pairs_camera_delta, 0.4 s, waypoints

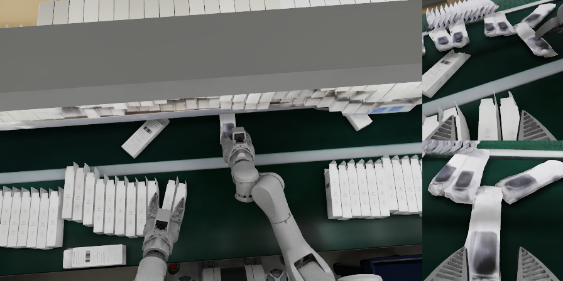R 83 -21 1347, -5 -42 91, 100 -10 1, 60. L -137 191 1213, 5 -51 86, 98 19 5, 78. Camera 1313, -2 -35 -94

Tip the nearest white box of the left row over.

R: position x=-7 y=-3 z=+8 rotation rx=-0.1 ry=+0.5 rz=+2.0 grip=+1 | L: position x=-12 y=+18 z=+2 rotation rx=-0.5 ry=-0.5 rz=+0.8 grip=+1
